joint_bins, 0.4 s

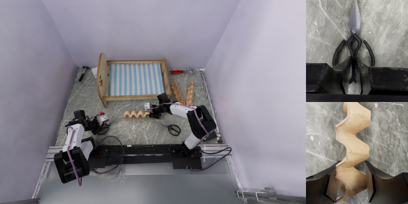R joints 31 93 46 -13 -35 -59, 257 -63 34, 5 70 -71, 98 10 18, 42. L joints 20 49 19 -47 40 71, 150 269 22, 38 -55 -74, -83 -56 -1, 10. Camera -193 -20 974, 51 -5 -86, 0 -100 6

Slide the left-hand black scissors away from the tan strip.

125 127 154 82 119 129 117 127 124 137 118 129 128 76
